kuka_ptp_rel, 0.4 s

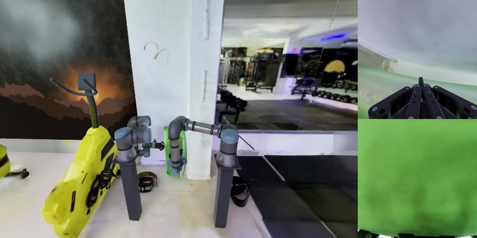R joints -16 -176 -96 -18 14 26, 511 -30 372, 91 -35 -22, 17 -17 97, 88. L joints -73 -184 -84 28 21 -40, 662 190 374, 45 -84 -31, 26 -21 94, 0. Camera -870 -110 1289, 94 8 -33, 8 -100 -1

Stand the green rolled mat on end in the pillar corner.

R: PTP_REL {A1 -1.76, A2 -2.94, A3 1.78, A4 8.58, A5 -0.47, A6 -7.63}
L: PTP_REL {A1 -1.63, A2 -2.11, A3 4.64, A4 1.10, A5 0.86, A6 -3.88}
L: GRIP(0.4)
